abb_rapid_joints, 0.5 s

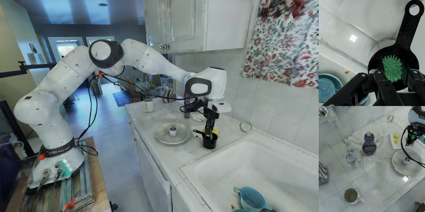R joints -5 51 -31 -76 26 119 24, 654 -329 63, -4 0 -100, 89 46 -3, 30. Camera 158 -687 486, 47 80 -38, 85 -53 -7
MoveAbsJ [-5.0,51.2,-30.5,-76.2,26.3,118.8,24.3], vmax, fine, tool0;
g_MoveTo 29.8;

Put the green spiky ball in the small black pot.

MoveAbsJ [-5.3,51.1,-29.9,-77.3,27.8,121.4,22.7], vmax, fine, tool0;
g_MoveTo 44.8;
